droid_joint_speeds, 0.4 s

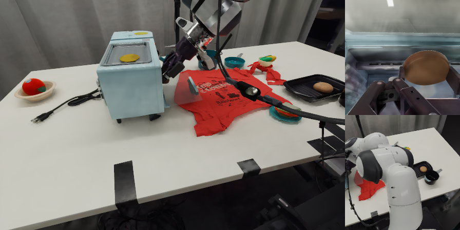R joints -17 45 28 -96 42 141 -109, 708 201 107, 15 70 -70, -98 21 1, 62. Camera 137 378 391, 73 -28 -62, -38 -93 -3

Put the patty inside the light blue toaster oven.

[0.09, 0.08, 0.00, 0.08, -0.01, 0.06, 0.05, 0.40]
